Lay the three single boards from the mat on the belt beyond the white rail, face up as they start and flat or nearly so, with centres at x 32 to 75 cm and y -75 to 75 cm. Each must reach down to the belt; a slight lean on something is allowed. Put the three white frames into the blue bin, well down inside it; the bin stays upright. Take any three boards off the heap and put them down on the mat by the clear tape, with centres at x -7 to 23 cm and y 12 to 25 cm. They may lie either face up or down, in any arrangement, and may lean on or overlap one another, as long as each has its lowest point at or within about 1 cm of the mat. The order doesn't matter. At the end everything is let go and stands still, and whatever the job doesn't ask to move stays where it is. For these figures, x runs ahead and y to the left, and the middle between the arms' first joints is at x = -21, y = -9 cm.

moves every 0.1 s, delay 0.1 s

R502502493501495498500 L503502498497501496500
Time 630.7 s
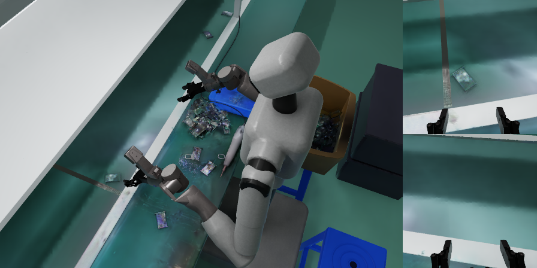C555 R479783506420558518524503597070e603776472 L434786402431559542552499586071e536772325

R504504486502490497500 L506503496494503492500
R508507478504484494500 L508501492491505488500
R511510472506479492500 L511502488488507485500e436458455
R512512468507475491495 L517508475481513482500e424428437
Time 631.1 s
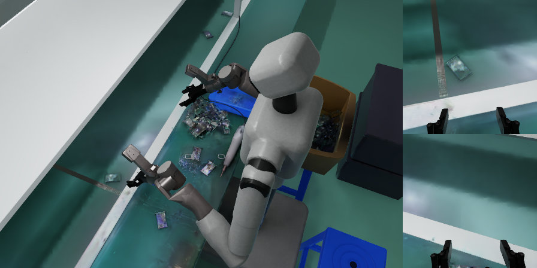C555 R481785498422562506506498600070e606772481 L438788401442570541556497583071e528768322

R513513465507473490495 L523512466477517479500e424408437
R513512466508473490494 L527515450475521480494e439390437
R512511466508473491500 L528516437475524483494e459385446
R512511466507473491495 L523515432481523491491e493407459
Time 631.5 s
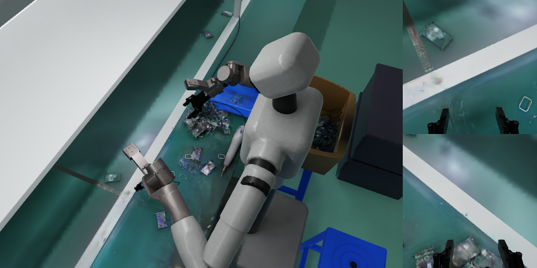C555 R487790483433573483467492594065e607763500 L450793393473590534576498565067e507741303

R511511467508473491500 L527516441488524494494
R510510468508473491500 L532517446493526495492e524440474
R510509467507473491500 L535518444495527496494e528440477
R509508468507473492495 L531515449496523497494e526449483
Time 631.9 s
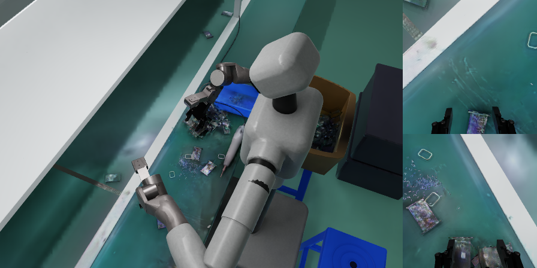C555 R493796467455583467432492572061e597753514 L458798374487595529592501539057e508715292

R509509467508473492495 L523512460497515498500e519464491
R507508469507475493494 L511506482498507499500
R506506469505476493500 L505503494
R504505477504482495500e461484503
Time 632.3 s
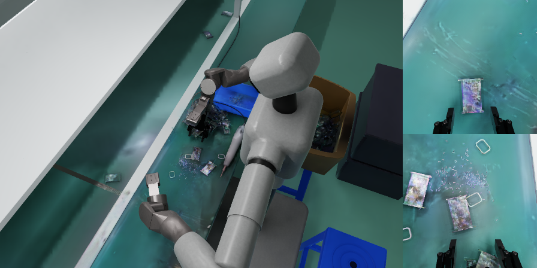C555 R498801453480591463409497541055e581748519 L465801362495596527598500521053e515702288

R502503482504487497500e467482504
R500501494503493499500
R498499498
hold
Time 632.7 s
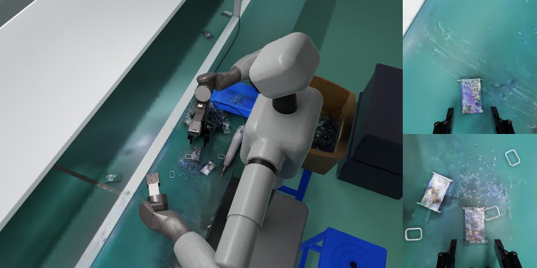C555 R499802447490593464403500526054e571743519 L465801362495596527598500521053e515702288

hold
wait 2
R500507498500499499500 L499507501500499500500
R499515496 L499515503500498500500
R499520494500498500500 L500521503500497500500
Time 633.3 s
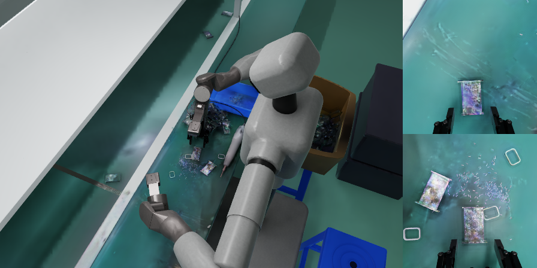C555 R499804447490593464403500525054e570744519 L465803362494596527598500521053e514703288

R500522493e495501497 L500523503500497499500
R501519493e494499499 L501519503
R499513496 L500515502
R499506497501499500460 L499508501500499500460
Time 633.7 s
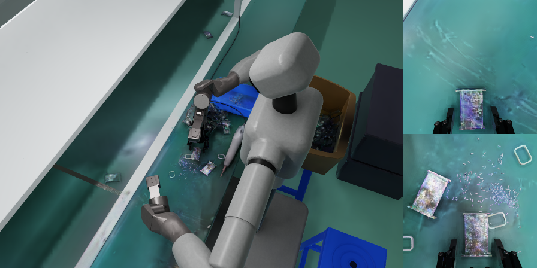C555 R499811445491593463403500524054e569744518 L465811364494596527597499524053e512708289

R500502498500499500460 L499503500500499500460
R499500499500500500460 L500501499500500500461
R499500500500500500468 L500500499500500500468
R499500500500500500468 L500500499500500500468
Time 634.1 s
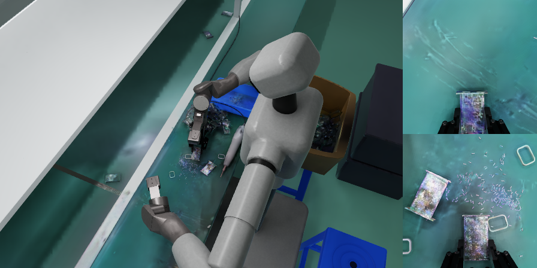C555 R499812444492593464403500523034e568745518 L465812364494596527597499525033e512710289

R500500500500500500468 L499500499500500500468
R500491500 L500492499
R500482500 L500483500
R498477501 L498477501
R498477501 L498476501
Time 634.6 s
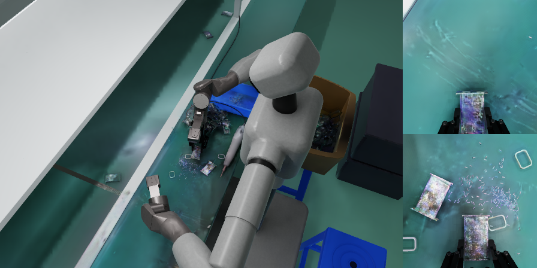C555 R499808444492593464403501523034e567743518 L465808364495596527597499525033e512708289

R498486501 L498486500
R498495501e499493504 L498495500
Re500495503
R500501503
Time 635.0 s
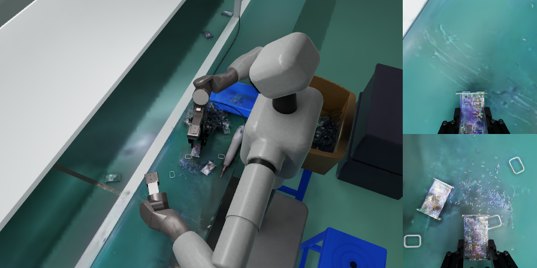C555 R498803444492593463403501523034e566741519 L465804364494596527597499525033e514705288

hold
hold
hold
hold
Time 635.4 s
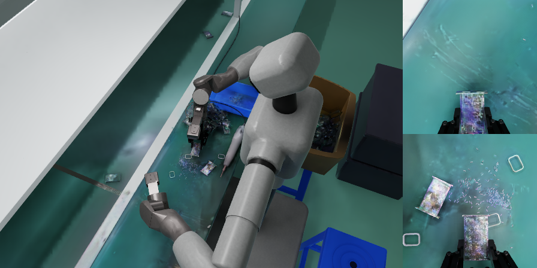C555 R498803444492593464403500523034e566741519 L465804364494596527597499525033e513706288

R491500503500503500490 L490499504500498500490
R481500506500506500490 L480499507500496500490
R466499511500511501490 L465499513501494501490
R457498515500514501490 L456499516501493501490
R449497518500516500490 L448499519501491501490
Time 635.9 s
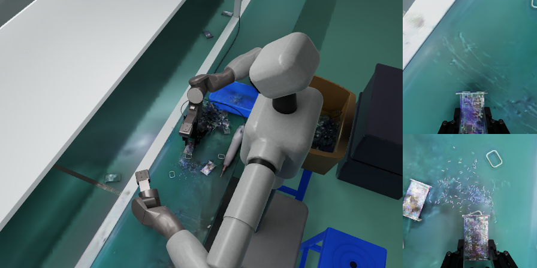C555 R489804448488593465406500534034e563742517 L455804367492596526595499531033e509713291

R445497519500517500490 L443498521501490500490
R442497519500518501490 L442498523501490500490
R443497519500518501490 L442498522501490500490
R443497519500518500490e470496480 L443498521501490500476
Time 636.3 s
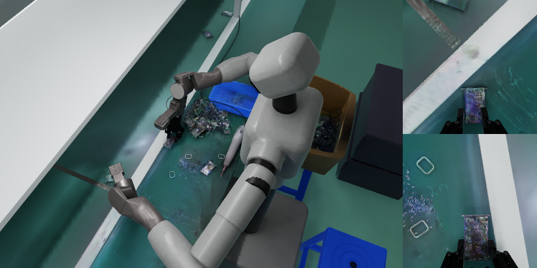C555 R468804456479593470417500556034e553742511 L432803374489596524590499543014e497727303

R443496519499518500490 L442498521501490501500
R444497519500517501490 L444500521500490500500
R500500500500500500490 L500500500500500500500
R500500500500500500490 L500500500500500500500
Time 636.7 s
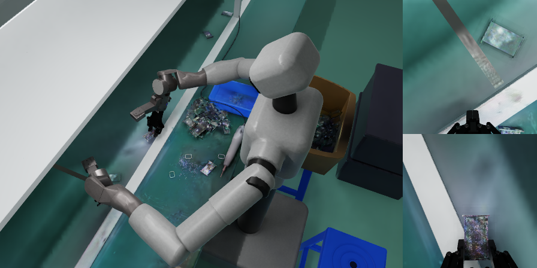C555 R449803463473593474431500572034e543741503 L413803381485596524585499553000e486732318

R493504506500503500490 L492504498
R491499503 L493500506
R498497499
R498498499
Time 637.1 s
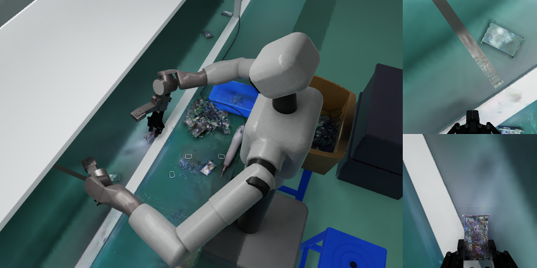C555 R448804464473593475432500573034e543742503 L412803381485596524584500554000e486731318

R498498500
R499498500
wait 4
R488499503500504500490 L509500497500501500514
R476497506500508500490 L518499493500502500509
